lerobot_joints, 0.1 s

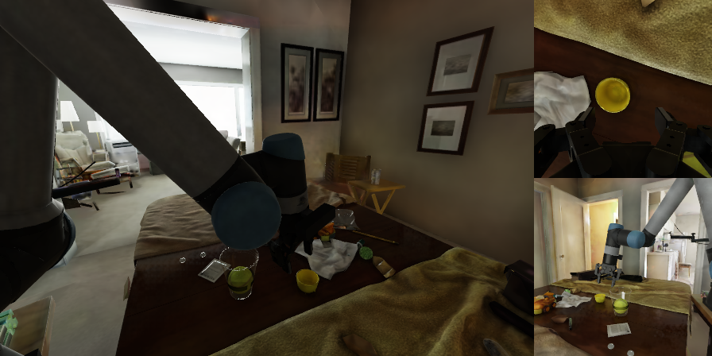R joints -208 -73 125 -152 -84 64, 526 -99 108, 21 0 -98, -98 3 -21, 67. Camera 191 -365 435, 63 72 -28, 75 -66 0
{"j1.pos": -207.8, "j2.pos": -73.5, "j3.pos": 124.6, "j4.pos": -151.9, "j5.pos": -84.5, "j6.pos": 64.5, "grip.pos": 78}

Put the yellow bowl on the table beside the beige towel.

{"j1.pos": -208.0, "j2.pos": -75.1, "j3.pos": 124.2, "j4.pos": -150.3, "j5.pos": -84.5, "j6.pos": 64.2, "grip.pos": 100}
